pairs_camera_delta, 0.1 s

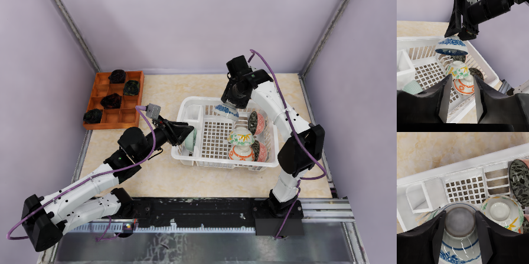R 136 -125 900, -2 -4 100, 92 40 4, 48. L -40 -22 758, 73 -62 30, 56 29 -77, 34. Camera 947, -3 -48 -87

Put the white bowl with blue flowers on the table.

R: position x=-38 y=+0 z=-35 rotation rx=-1.4 ry=-5.3 rz=+13.8 grip=-44 | L: grip=-1
